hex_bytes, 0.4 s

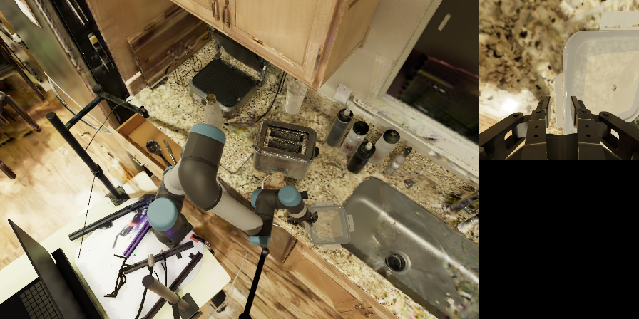R 287 1405 413, 38 92 -11, 93 -37 5, 25. Camera 1435, 0 89 46, 100 0 0

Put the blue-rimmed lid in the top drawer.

7FE80F7E97F87FE800FFB
